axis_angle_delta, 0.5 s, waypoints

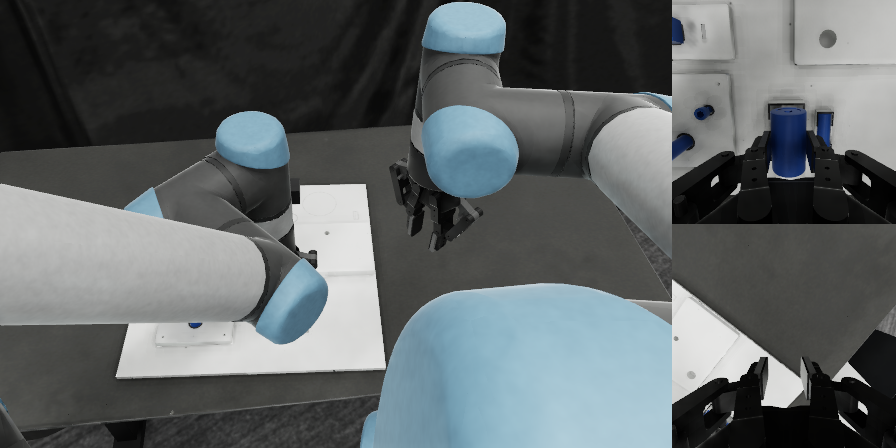R 340 -191 178, 0 0 -100, -83 -56 0, 30. L 351 22 64, 1 0 -100, -10 -99 0, 30. Camera -130 2 726, 67 -10 -74, -15 -99 0

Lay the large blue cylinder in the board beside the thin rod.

right gripper: 3.0
left position: -0.1 0.2 -0.6; rotation: 0.61 0.77 0.17 0.2; gripper: 0.0
